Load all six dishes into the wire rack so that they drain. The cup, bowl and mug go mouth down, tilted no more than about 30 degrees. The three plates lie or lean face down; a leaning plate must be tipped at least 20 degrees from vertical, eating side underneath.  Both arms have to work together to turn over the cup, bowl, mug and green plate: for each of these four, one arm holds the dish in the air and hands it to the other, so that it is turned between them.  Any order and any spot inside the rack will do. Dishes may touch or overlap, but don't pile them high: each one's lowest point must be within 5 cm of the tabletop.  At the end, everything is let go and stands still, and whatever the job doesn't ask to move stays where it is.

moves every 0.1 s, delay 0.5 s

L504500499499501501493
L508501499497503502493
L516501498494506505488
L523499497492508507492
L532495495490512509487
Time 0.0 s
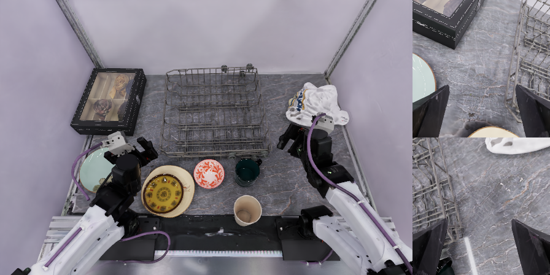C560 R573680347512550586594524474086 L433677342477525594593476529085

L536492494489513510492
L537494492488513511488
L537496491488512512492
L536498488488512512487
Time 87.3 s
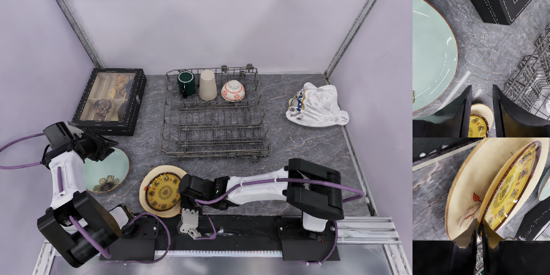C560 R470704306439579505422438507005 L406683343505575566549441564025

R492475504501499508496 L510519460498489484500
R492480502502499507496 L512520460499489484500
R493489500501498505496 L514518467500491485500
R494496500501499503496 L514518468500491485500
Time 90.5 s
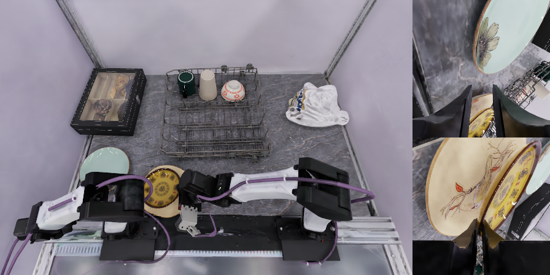C560 R468697307433574505426433507005 L397696303490577563487436576025

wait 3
R504498500499501500496 L498504501
R508495499497503501497 L497509503
R516488498493506503496 L496519508
R525481497489510505496 L496529512500499501500
R535472495484514507497 L497532515
R542468494480517508496 L492531516500497502500
R543470492477518507496 L488524516499496503500
R543475490474518506496 L486520516499496503500
R542482488473518504496 L487514514499495503500
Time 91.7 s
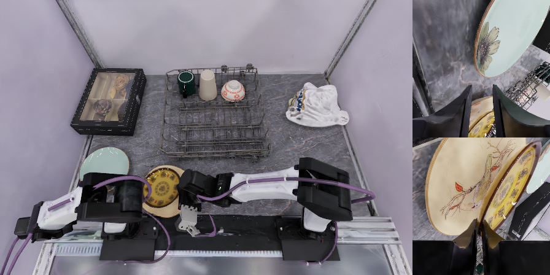C560 R469696307432573506427432511005 L397700304491577563489436576025

R541486487472518502497 L487511512498495502500
R538489487471518501497 L490508509498495502500
R536489487471518501496 L491506507498495501500
R532488489471518501497 L494505503498495501475
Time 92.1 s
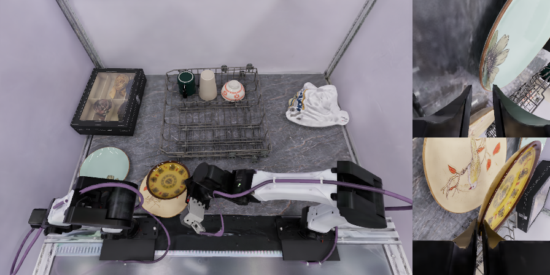C560 R477684308426567508437428529005 L398707309492576564489435576025

R528484489471518501496 L496504501498496500475
R522480490472519502496 L497503500499497500485
R518477491473519502497 L497504498497497500493
R516477492473519502497 L501501498497497500493
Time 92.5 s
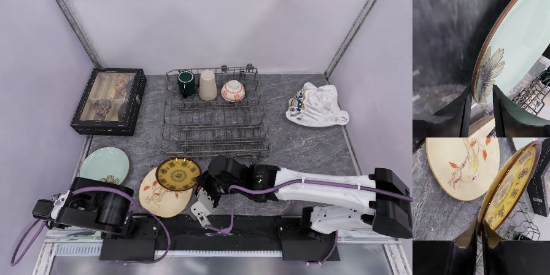C560 R488675306424564508450434557005 L395709313490576564490435575025

R516479493473520502497 L504498498497497500493
R515480494474520502496 L512490497497498501493
R513480494475521502496 L520485496497498500493
R511480496475521502497 L528482494497498498494
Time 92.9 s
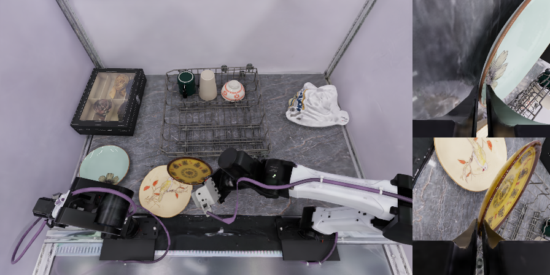C560 R494669306424565508464449578005 L395709314490576565489434575008

R509479498476522502497 L534483493496498495495
R507482502476523502496 L533486494497499492495
R505486503476523501497 L529488497498499492496
R503491506477523501497 L519492498499500492496
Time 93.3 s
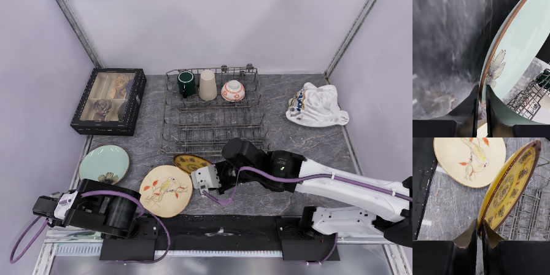C560 R497663306425566509482466592005 L395705314485574565492433574006

R503492508478524501496 L510492501500499495496
R502491511480525502497 L504493501501500497496
R501490514481526503497 L502493502
R499490517483527505497 L501493502
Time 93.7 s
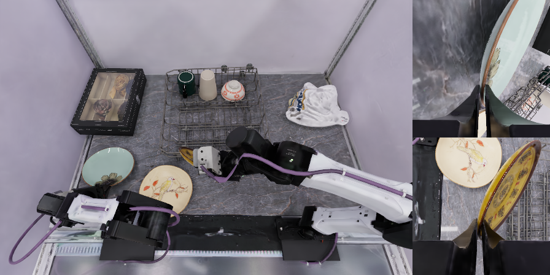C560 R498655308425564513503483599005 L403701313484576563491436576005

R499491519484527506497 L501493502
R499492521485528507497 L500494502
R498490523486528509497 L499494502
R496490525488528511497 L498495503
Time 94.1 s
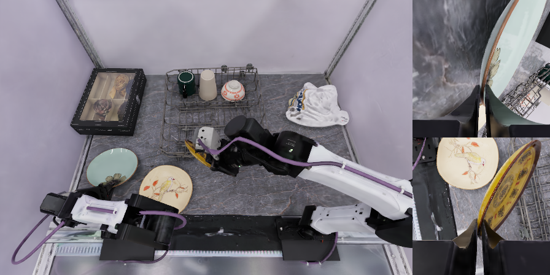C560 R497651311427566518525501597005 L405701312486577562489436576005

R495490527490528513496 L497495503
R493489529492527516497 L496496503
R493490531493527517497 L496496503
R493493532493527518497 L496497502
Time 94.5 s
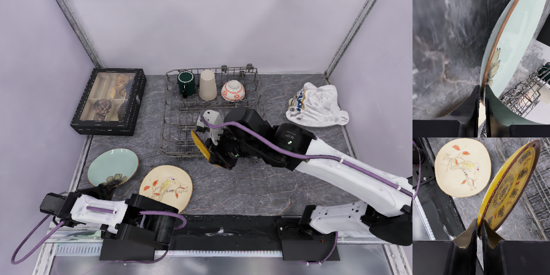C560 R497649316429565527547515587005 L406700312488578562487437577005

R495499531494527518497 L497497502
R497502530494526519496 L497497502
R498502529495526520497 L497497502
R499498529497525522497 L497498502
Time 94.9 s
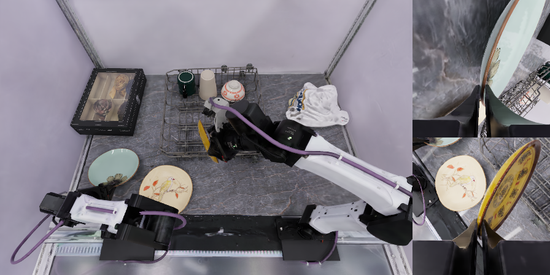C560 R496646324430560539564528572005 L406700312489578562487437577005

R500494529498525524497 L498498502
R501492527499525526497 L499498502
R502491527500525527497 L500499502
R503492524501524527497 L501499502
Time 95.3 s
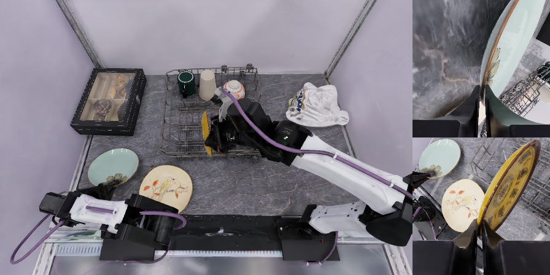C560 R495648331434555551574541553005 L406700312488578562487437577005

R504492524501524528497
R505493522501524528497
R506493520501524529497
R506495516501524529497
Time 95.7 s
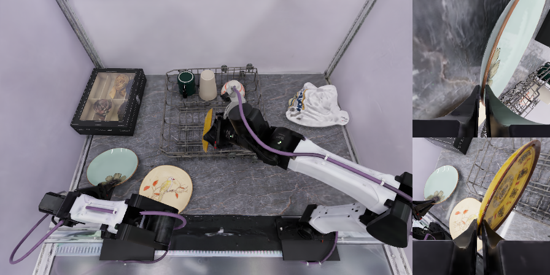C560 R494651337437548561576553537005 L405699312488577562488437577005

R507498514501523529497
R506501509500522529497
R507505508500522529497
R508510506499523529497
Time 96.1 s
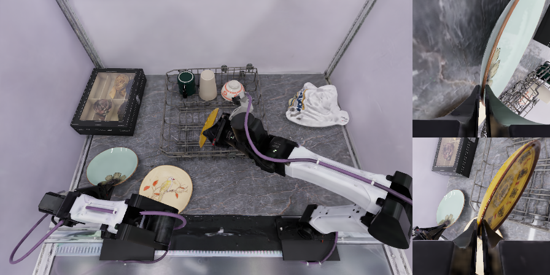C560 R495654343444538573571567520005 L405699313488577563488436576005

R509515504499523528497
R512517501499523528497
R514517499499524528497
R516516497500523527497
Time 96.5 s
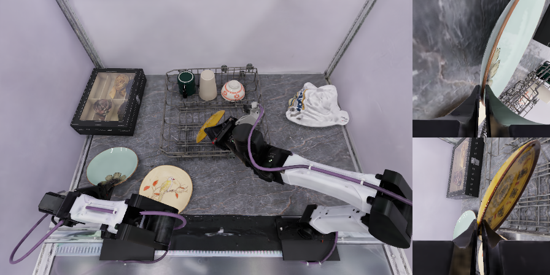C560 R496657347454526585556583505005 L405699313488577563489436576005

R517514496501522525497
R517512496501519522497
R517510496501517519497
R517508497501514516497
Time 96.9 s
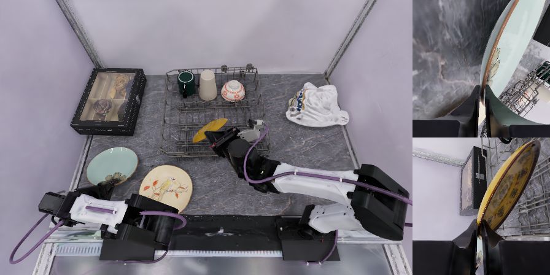C560 R497663347464520591541591495005 L405699313488577563489436576005

R516508496501512513497
R515511495500511511497
R513511495500509509497
R513513494500508507497
